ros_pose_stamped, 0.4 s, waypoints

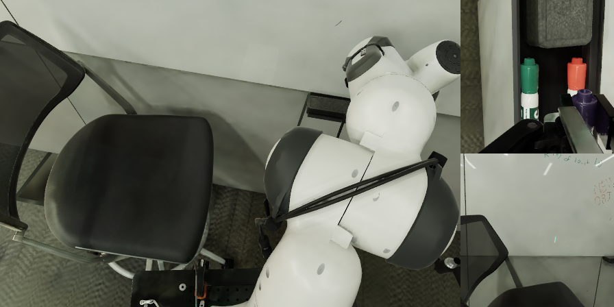R 623 -340 177, 35 4 -94, 92 -18 34, 17. Camera 38 60 992, 46 0 -89, 1 -100 1
pose: {position: {x: 0.6226, y: -0.3398, z: 0.1774}, orientation: {x: 0.755, y: 0.631, z: 0.151, w: 0.098}}
gripper: {position: 0.0166}

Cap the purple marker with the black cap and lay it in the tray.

pose: {position: {x: 0.6225, y: -0.3423, z: 0.1758}, orientation: {x: 0.751, y: 0.634, z: 0.155, w: 0.095}}
gripper: {position: 0.0000}
